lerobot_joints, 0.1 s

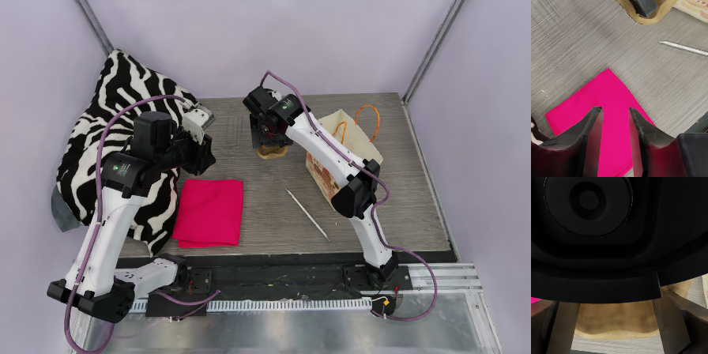R joints 44 127 140 -76 18 34, 373 11 214, 51 8 -85, 12 -99 -3, 62. L joints -20 64 85 -57 16 11, 252 170 334, 63 -52 -57, -64 -77 0, 24. Camera -170 9 952, 50 2 -87, -1 -100 -3
{"right_j1.pos": 44.3, "right_j2.pos": 126.8, "right_j3.pos": 139.6, "right_j4.pos": -76.1, "right_j5.pos": 18.2, "right_j6.pos": 33.8, "right_grip.pos": 72, "left_j1.pos": -20.3, "left_j2.pos": 63.8, "left_j3.pos": 85.3, "left_j4.pos": -57.5, "left_j5.pos": 15.6, "left_j6.pos": 10.9, "left_grip.pos": 27}

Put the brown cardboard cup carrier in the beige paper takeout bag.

{"right_j1.pos": 41.7, "right_j2.pos": 126.6, "right_j3.pos": 143.4, "right_j4.pos": -73.2, "right_j5.pos": 18.1, "right_j6.pos": 26.9, "right_grip.pos": 100, "left_j1.pos": -29.1, "left_j2.pos": 66.2, "left_j3.pos": 86.2, "left_j4.pos": -53.3, "left_j5.pos": 5.7, "left_j6.pos": 4.1, "left_grip.pos": 27}
